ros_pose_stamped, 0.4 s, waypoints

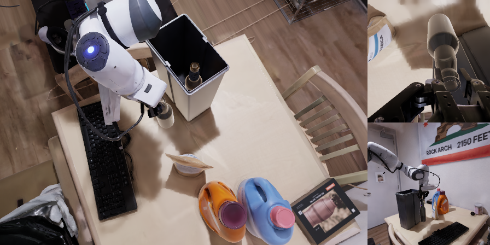R 614 23 269, 6 26 -97, -98 20 0, 28. Camera 897 -20 1023, -25 11 -96, 42 91 -1
pose: {position: {x: 0.6142, y: 0.0235, z: 0.2694}, orientation: {x: -0.626, y: 0.768, z: 0.082, w: 0.103}}
gripper: {position: 0.0275}

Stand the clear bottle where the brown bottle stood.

pose: {position: {x: 0.6132, y: 0.0224, z: 0.2341}, orientation: {x: -0.634, y: 0.763, z: 0.071, w: 0.105}}
gripper: {position: 0.0004}
